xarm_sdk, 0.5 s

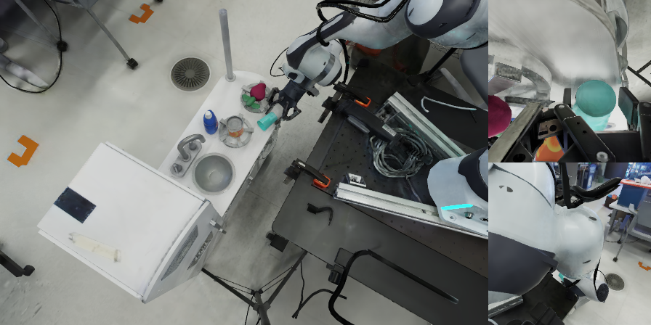R 523 -80 20, 20 69 -70, -96 27 0, 52. Camera 355 393 1060, 15 -24 -96, -84 -53 0
arm.set_servo_cartesian([522.6, -80.1, 19.7, 180.0, 45.7, -105.9])
arm.set_gripper_position(504)

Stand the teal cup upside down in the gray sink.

arm.set_servo_cartesian([520.9, -78.5, 20.6, 179.7, 45.8, -106.0])
arm.set_gripper_position(471)
